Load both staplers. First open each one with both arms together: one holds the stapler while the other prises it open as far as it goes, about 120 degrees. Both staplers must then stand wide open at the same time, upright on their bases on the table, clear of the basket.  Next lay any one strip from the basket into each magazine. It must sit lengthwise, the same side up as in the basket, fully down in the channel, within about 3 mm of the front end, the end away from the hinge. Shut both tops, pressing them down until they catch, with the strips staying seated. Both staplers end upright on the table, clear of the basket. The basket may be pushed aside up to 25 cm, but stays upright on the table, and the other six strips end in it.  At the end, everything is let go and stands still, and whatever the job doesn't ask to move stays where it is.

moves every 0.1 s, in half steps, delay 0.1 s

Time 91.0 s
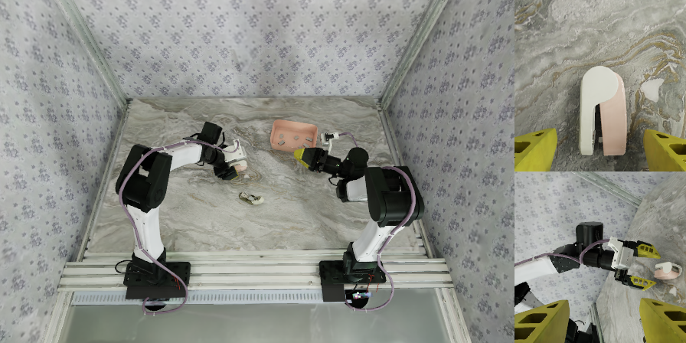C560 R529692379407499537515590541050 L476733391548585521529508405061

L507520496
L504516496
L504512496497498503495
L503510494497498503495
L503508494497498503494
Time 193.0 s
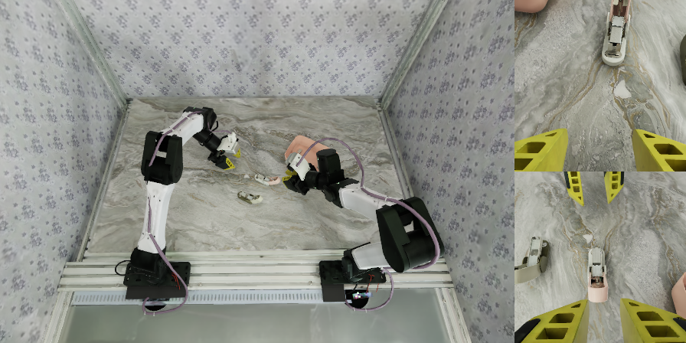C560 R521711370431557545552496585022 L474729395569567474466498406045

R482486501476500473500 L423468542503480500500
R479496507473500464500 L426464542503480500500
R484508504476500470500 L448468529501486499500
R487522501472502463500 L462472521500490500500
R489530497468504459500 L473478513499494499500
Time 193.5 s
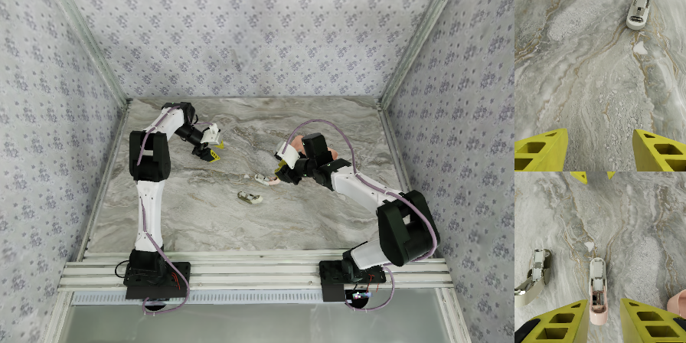C560 R516707373440570539551496586022 L461727403572568484478500402045

R477522506466502455500 L483480508
R477516508468502453500 L490486501
R496518499472504463500 L492490500
R504526490472506466500 L493494499
R507532484473506467500 L493494499
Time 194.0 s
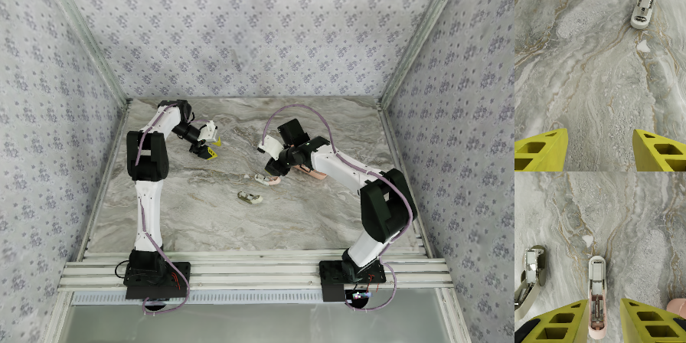C560 R509708377456585529550496587022 L460725404572568485479500402045

R500528489476504473500 L494494500
R500526489480504477500 L494494500
R506524489483504483500
R504524490485504484500
R503520492487504487500 L501504499
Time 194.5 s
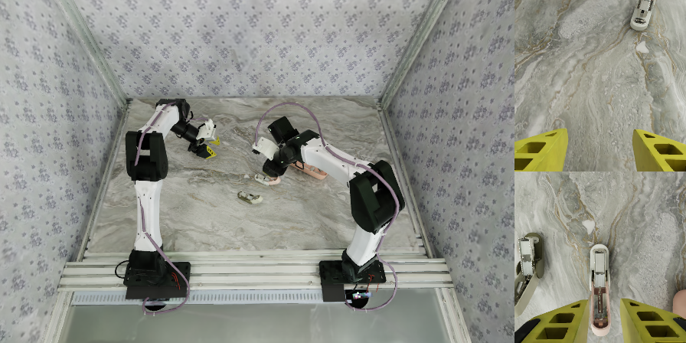C560 R508712377466591523550497587022 L459724404572567485480499402045

R501520490487504490500 L501504499
R501520490490504493500 L503506500
R501516493490504493500 L503506500
R500514492492502494500 L501506499
R500514492492502494500 L503506500
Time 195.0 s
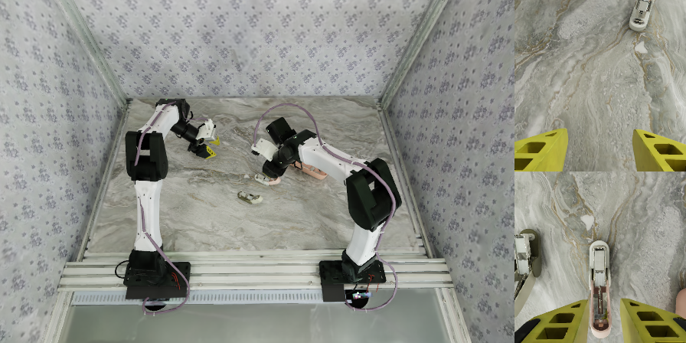C560 R508714377468592522550497586022 L459724404572567485479500402045

R500512492492502494500 L503506500
R500512492492502494500 L503506500
R500512492492502494500 L503504500
R501508493493502496500
R503502494494502497500
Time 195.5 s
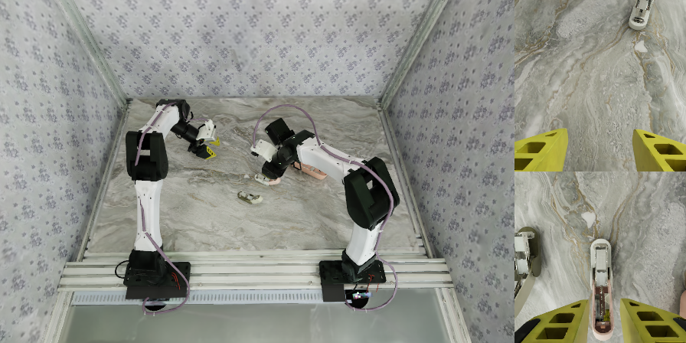C560 R508715377469593520550498586022 L459724404572567484479499402045

R503498497
hold
hold
hold
hold
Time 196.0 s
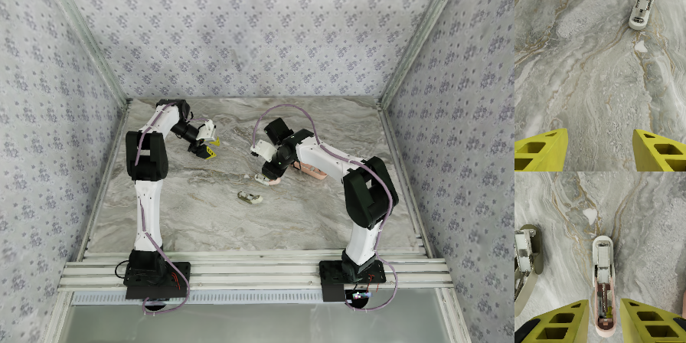C560 R509715376470594519551499586022 L459724404572567484479499402045

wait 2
R493508501
R486516500
R475532503
R462542504
R462548510
R467546515507500504500
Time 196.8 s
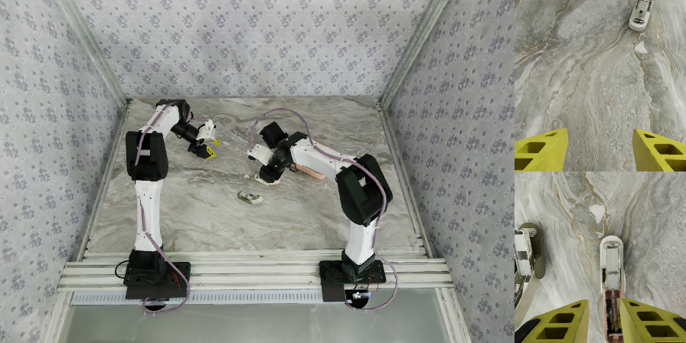C560 R505721375472595515550501586022 L459724404573567484479499402045

R479532518508502506500
R484530515507502504500
R489532511506500503500
R490534507
R490534504
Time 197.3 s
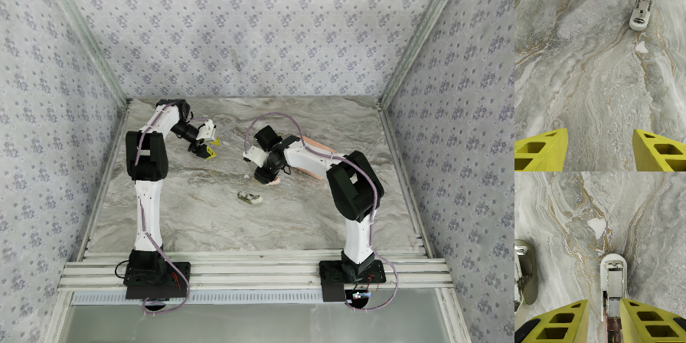C560 R502726377471594517551500586022 L459724404573567484479500402045

R491530503
R493530501
R496530501
R496528501
R496524501
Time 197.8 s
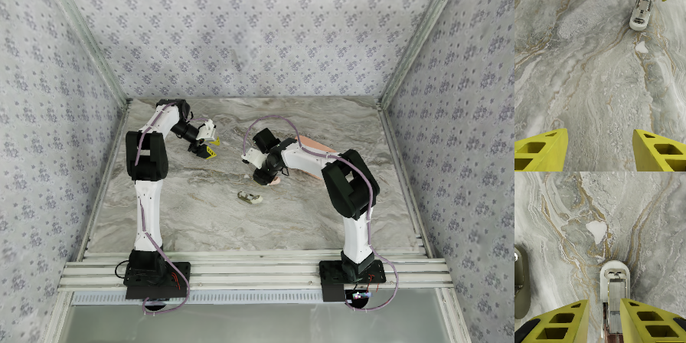C560 R501729378471594517551500586022 L459724404573567484479500402045

R497520500
R497516500
R499516499
R499516496
R499516496
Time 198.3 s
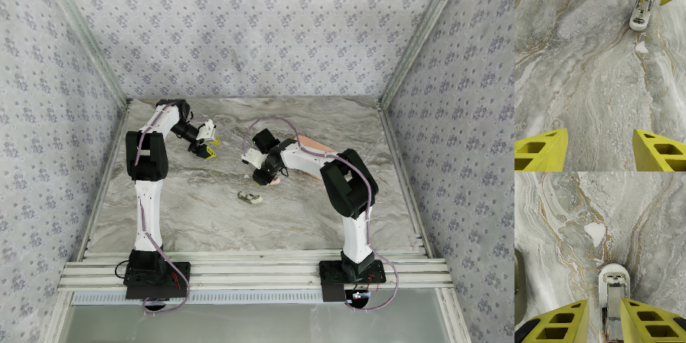C560 R501730378471594518551499586022 L459724404573567484479500402045

R500512497
R499504501
hold
hold
hold
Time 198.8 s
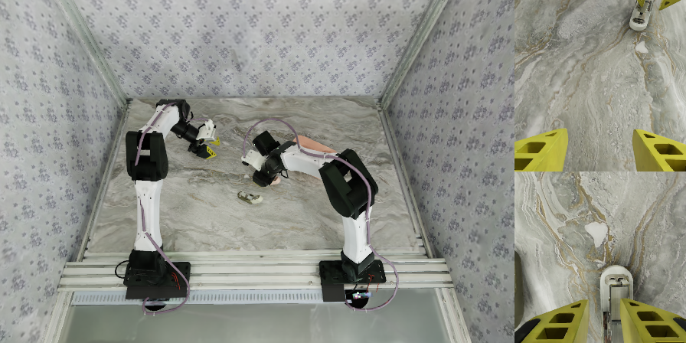C560 R500731378470594519550499586022 L459724404573567484479500402045

R500502500
hold
R497502500
R494502503
R493500504
R490498504
R491496506
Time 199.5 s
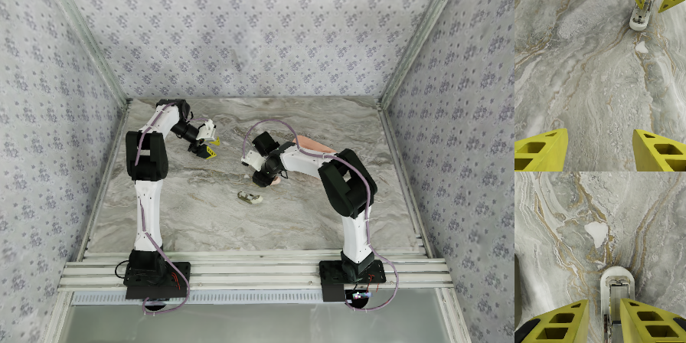C560 R500732378470594519551499586022 L459724404573567484479500402045

R490496507
R491496506
R491494506
R493494504
R493494504
R494494503
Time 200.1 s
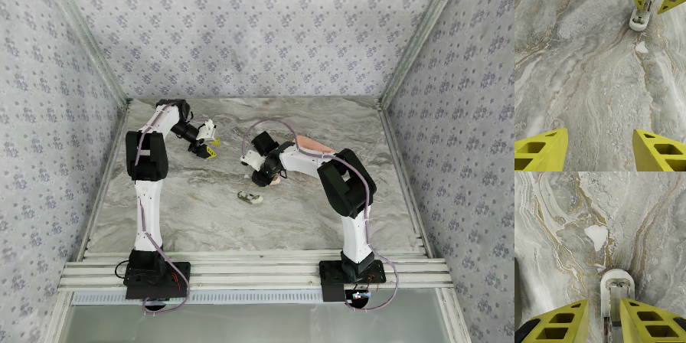C560 R499732379470593519551498586022 L459724404573567484479500402045

R496492501
R499488499
R500484500
R501482499
R501480499
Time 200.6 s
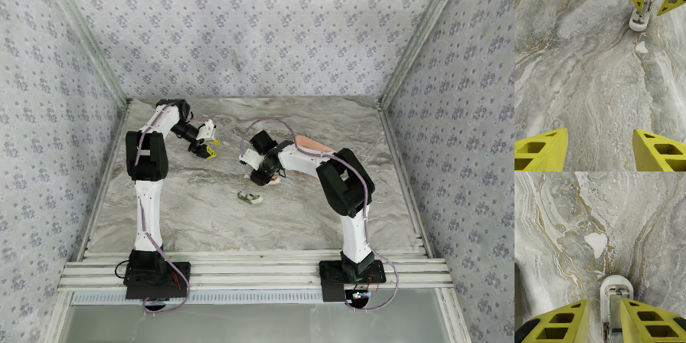C560 R498731379470593519551498586022 L459724404573567484479500402045

R504466496
R509452494
R530430487
R548410483
R560400481
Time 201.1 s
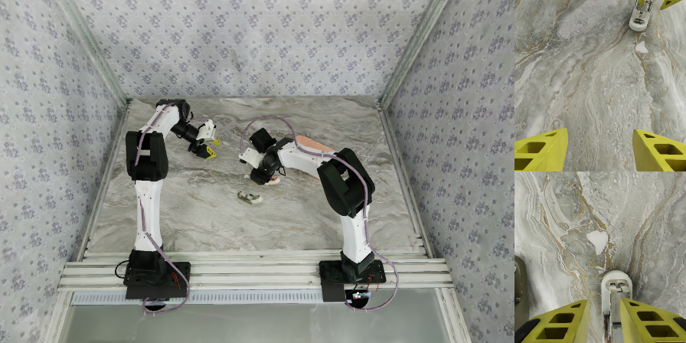C560 R500728378472595516551500586022 L459724404573567484479500402045

R565398483506500506500
R552428485
R537462480
R523486477496494499500
R517490477496494499500
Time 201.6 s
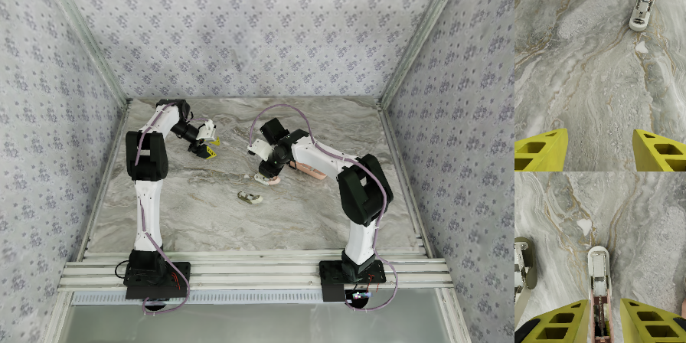C560 R506717378471593521553497585022 L459724404573567484479500402045

R516488482
R514486483
R511486486
R509484492
R503486497
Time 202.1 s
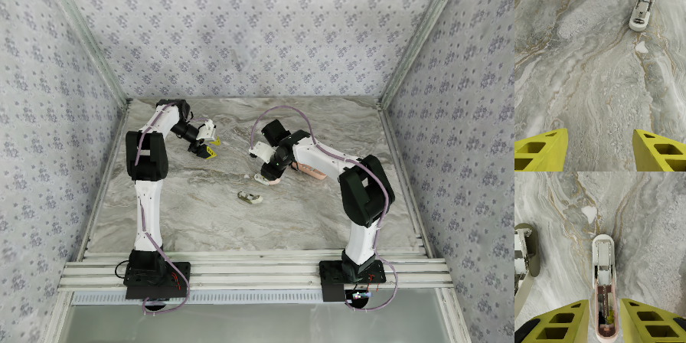C560 R508716376472594519551498586022 L459724404573567484479499402045

R500492500
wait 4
R494500494
R490498487
R476494470
R466490455
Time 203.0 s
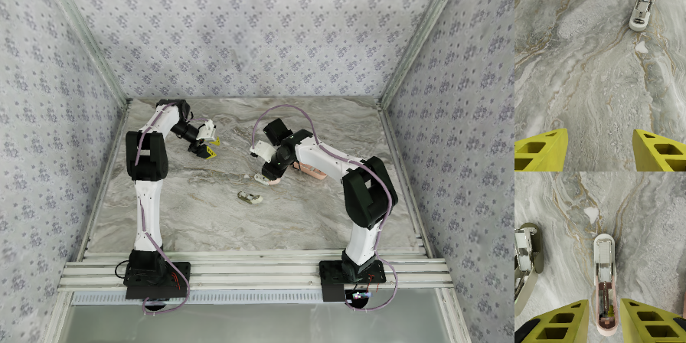C560 R508716375471594518550499586022 L459724404573567484479499402045

R452486443501500501500
R452488443
R462494453
R476498473504508499500
R480500483504508499500
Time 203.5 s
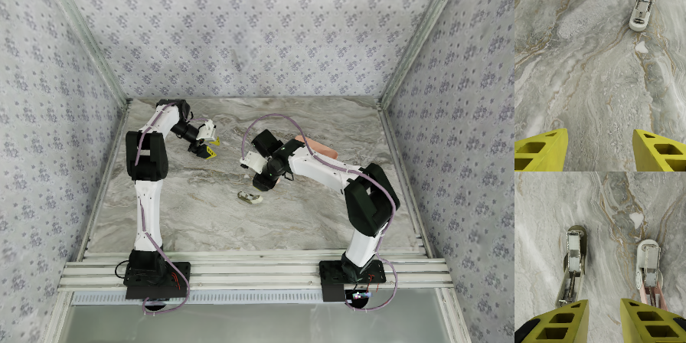C560 R499714363469594514546502589022 L459724404573567484479499402045

R482498490506508500500
R480498489507508499500
R479498490508506500500
R480496494508506500500
R483494500510506501500
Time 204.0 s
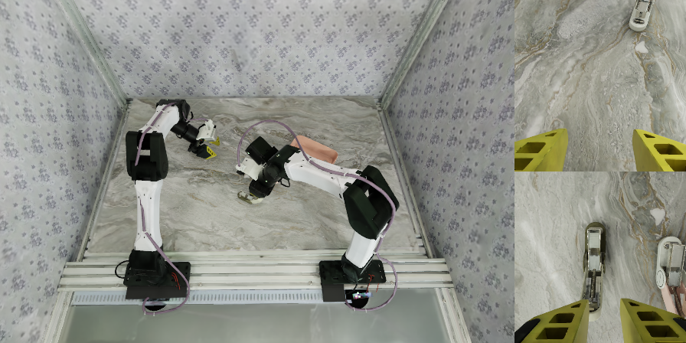C560 R497716358470594513547503588022 L459724404573567484479499402045

R483494503510506501500
R482496501510506501500
R479496501511506503500
R482494507511506503500
R484492513510506504500
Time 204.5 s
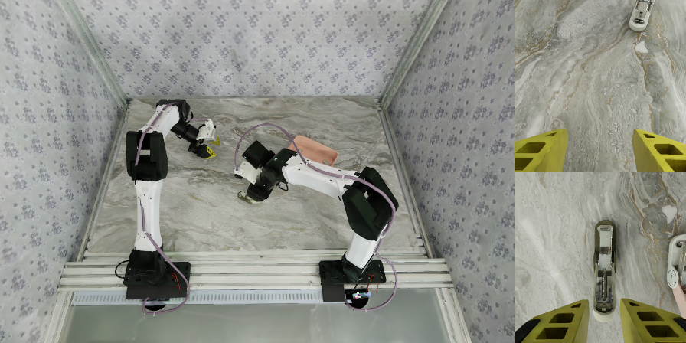C560 R496716355471595512547503588022 L459724404573567484479499402045

R486490517511506506500
R486490517513506504500
R486490517513506504500
R486488517511506503500
R487490515510504504500
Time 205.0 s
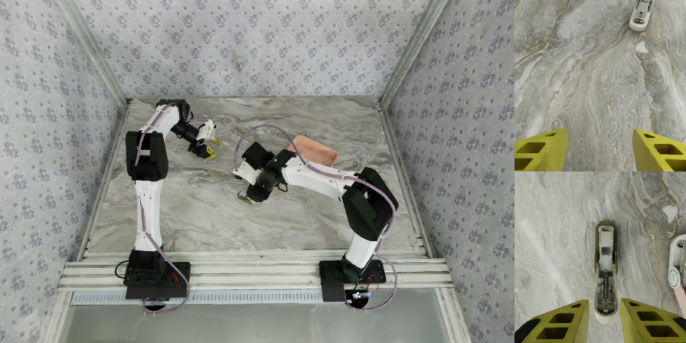C560 R496716356471594515548501588022 L459724404573567484479499402045

R490492510506502503500
R493494507
R496496504
R496496501
R497496500
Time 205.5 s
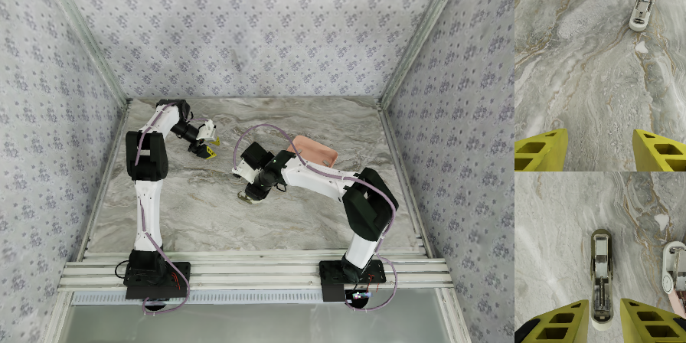C560 R495715357470594518549499587022 L459724404573567484479499402045

R497496500
hold
R499496501
R499496501
R499496501
R499496501
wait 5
R494510497
R489516497
R475534497
R460550497
R465550501
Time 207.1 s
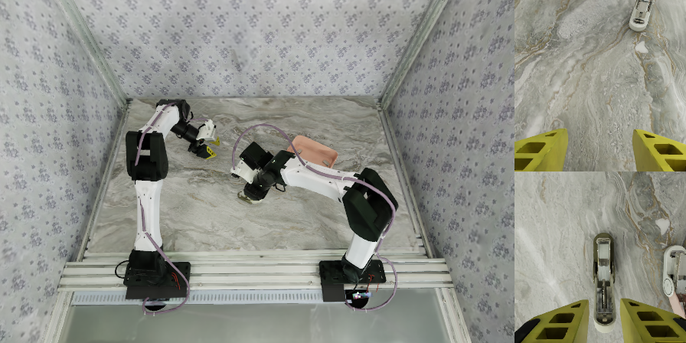C560 R492716357468593518548499588022 L459724404573567484479499402045

R467562507
R474558514
R477552514
R480552511
R482550510
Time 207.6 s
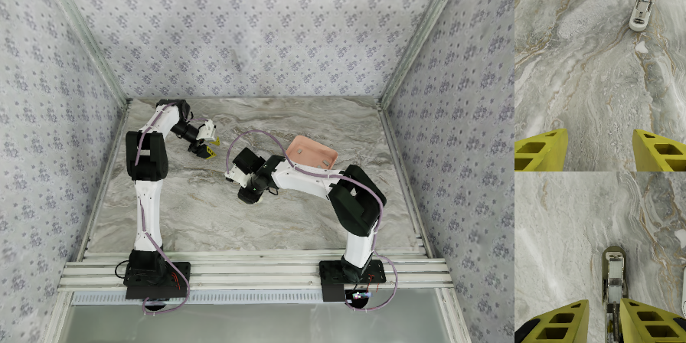C560 R488722357468593517548500588022 L459724404573567484479499402045

R483550511
R487550510
R490548507
R490546507
R490546507
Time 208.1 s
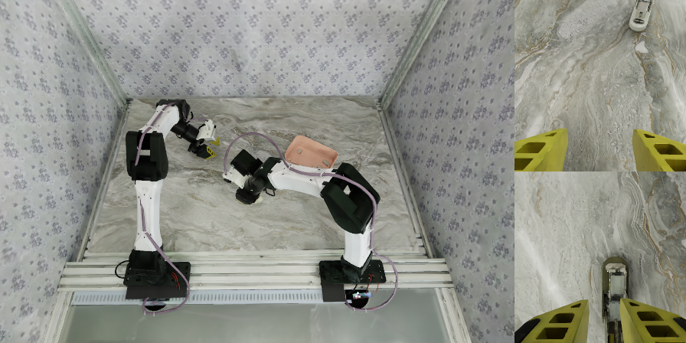C560 R486725359468593518548500588022 L459724404573567484479499402045

R493546504
R494544503
R497538503
R499536501
R500536500
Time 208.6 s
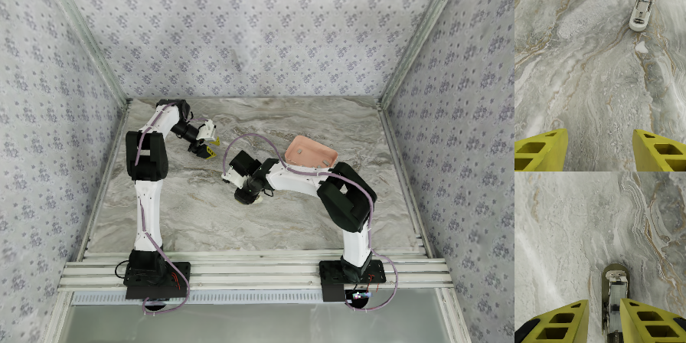C560 R485727359467593518548500588022 L459724404573567484479499402045

R500536500499504496500
R500538500499504496500
R501532499
R506522497
R506512497
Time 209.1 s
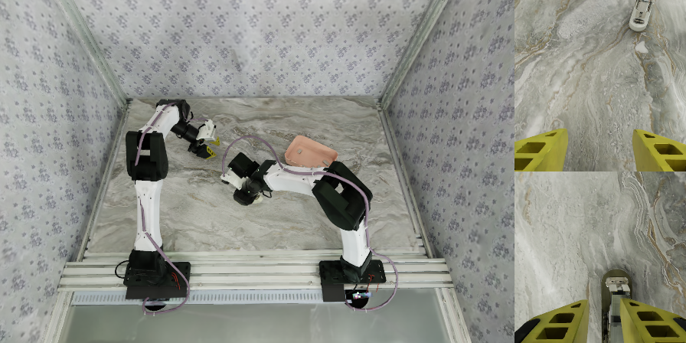C560 R484730360468593518549500587022 L459724404573567484479499402045

R507510496
R509510494
R509510494
R507508493
R504504496
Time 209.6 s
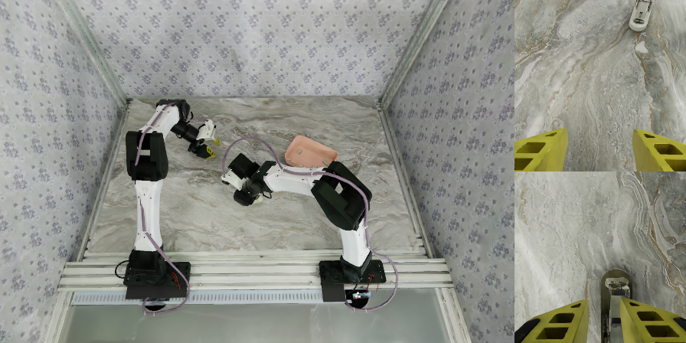C560 R484731360468593519549499587022 L459724404573567484479499402045

R503502497
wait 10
R500500500
R497500500
R496500501
R493496504
R490494507
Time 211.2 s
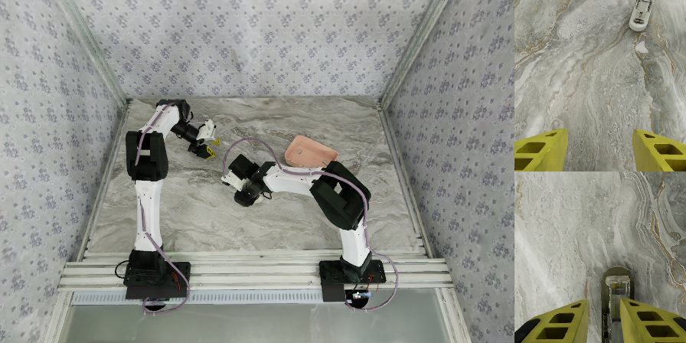C560 R485732359469594518549499587022 L459724404573567484479499402045

R489492506
R489492506
R490492507
R491492506
R491492506
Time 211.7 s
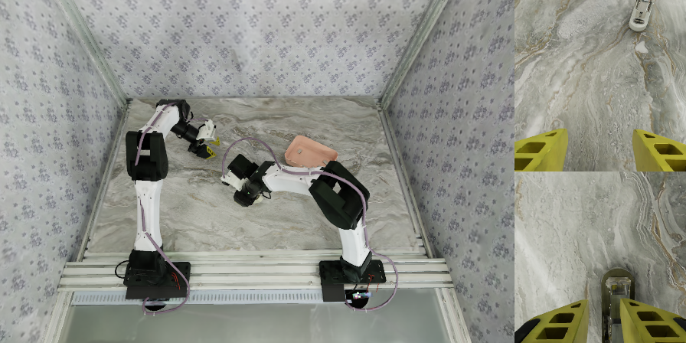C560 R484732360470594518549500587022 L459724404573567484479499402045

R491492506
R491490506
R493488504
R493484504
R494484503
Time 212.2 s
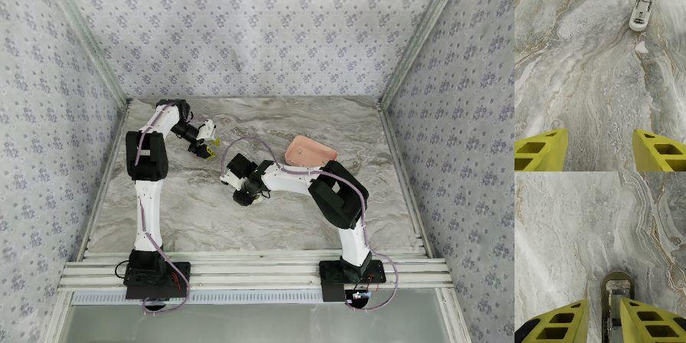C560 R484732360470594517549500587022 L459724404573567484479499402045

R494480503
R496480501
R500464500
R506450497
R528428494
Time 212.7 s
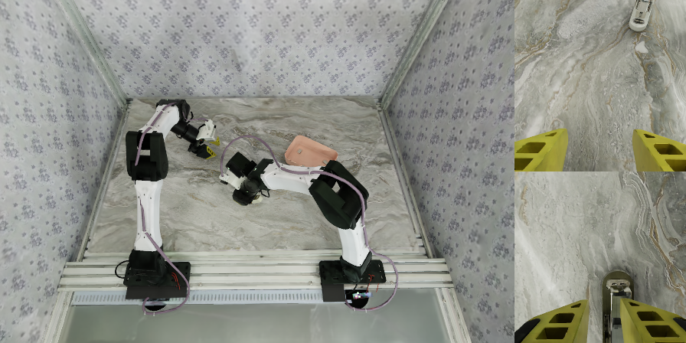C560 R484731360471594516549500587022 L459724404573567484479499402045

R550406490504500504500
R559396492507500507500
R567406490506498506500
R555446490
R540478489
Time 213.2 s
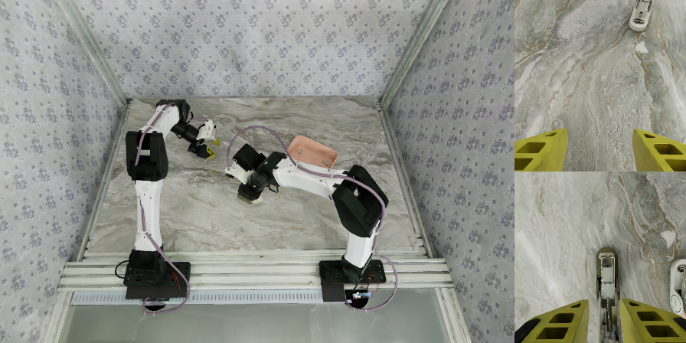C560 R491716359470593519550499586022 L459724404573567484479499402045

R526494489
R520492492
R517490494
R516490496
R511486497
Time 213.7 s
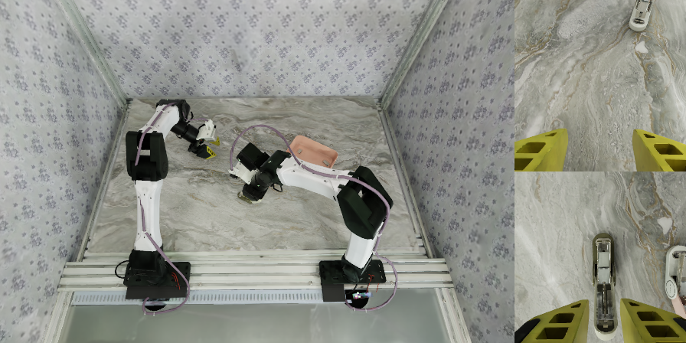C560 R494717357472595517549498587022 L459724404573567484479499402045

R503482500503500506500
R497486500503500506500
R496496499
R497502500
R496502501
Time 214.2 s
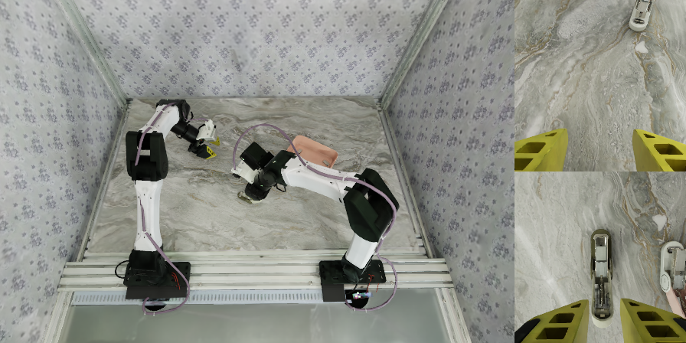C560 R495715357471594518549498587022 L459724404573567484479499402045

R496502501
R496502501
R497502503
R496500504
R494498506
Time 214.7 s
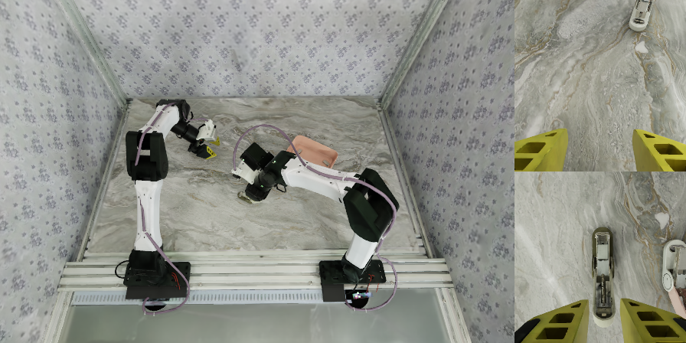C560 R495715357471594518549499587022 L459724404573567484479499402045

R496498504
R496498504
R497500503
hold
hold
hold
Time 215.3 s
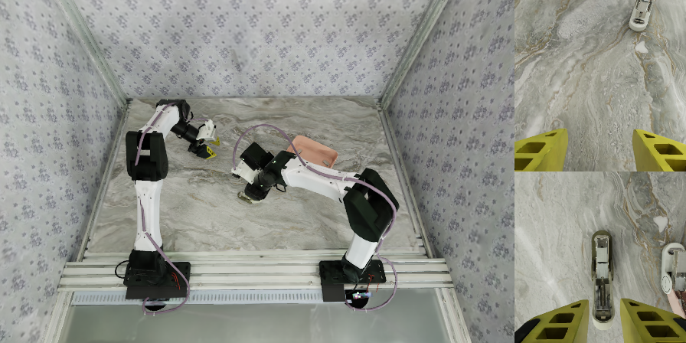C560 R494715357470593519549498587022 L459724404573567484479499402045

hold
R494508500
R489514500
R476530498
R466548497
R466564500
R469568500
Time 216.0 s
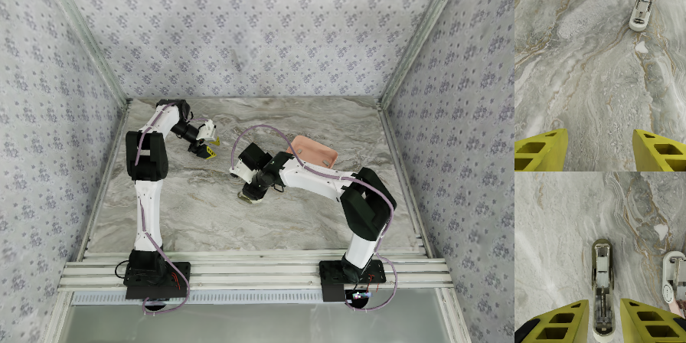C560 R491718358468593519549498587022 L459724404573567484479499402045

R479552501
R483544503
R486542503
R489544500
R494542497497502494500
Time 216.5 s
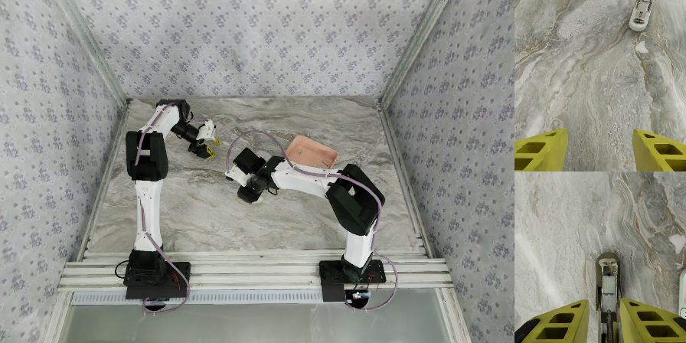C560 R488724359467593519549499587022 L459724404573567484479499402045

R494540494497502494500
R493538496497502494500
R493538496497502494500
R496540496497502494500
R496538496497502494500
